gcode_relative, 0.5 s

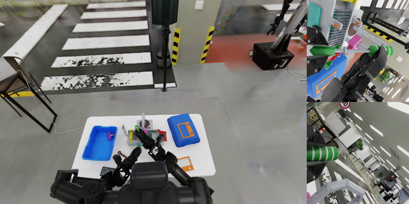R 480 80 289, 78 62 4, 51 -59 -63, 28. L 367 78 214, 85 -47 -24, -29 -80 52, 18. Camera -77 -35 1304, 64 -1 -77, -5 -100 -2

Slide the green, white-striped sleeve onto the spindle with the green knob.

T1 G91 G1 X-11.0 Y-0.8 Z-7.7 A0.0 B0.0 C0.0 S0.0
T2 G91 G1 X0.0 Y0.0 Z0.0 A0.0 B0.0 C0.0 S0.0
